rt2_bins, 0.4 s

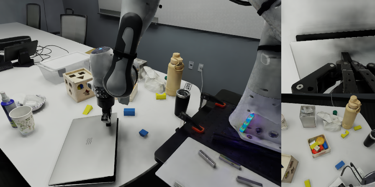R 490 237 61, 0 0 -100, -66 75 0, 1. Camera -13 594 599, 56 -64 -53, -75 -67 1

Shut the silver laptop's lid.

0 128 128 119 128 128 128 251
